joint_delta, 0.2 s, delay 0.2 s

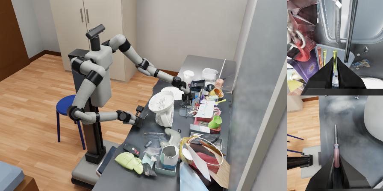R joints 4 58 -40 -128 -1 22 -35, 296 -24 13, 10 70 -71, 99 -15 0, 13. L joints -28 17 -14 -58 -63 11 -62, 591 316 16, 24 13 -96, -96 -13 -25, 9. Camera 768 -1210 1123, -29 77 -56, 94 35 0

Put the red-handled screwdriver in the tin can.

R490559512452528503500494 L505509494478505507487494
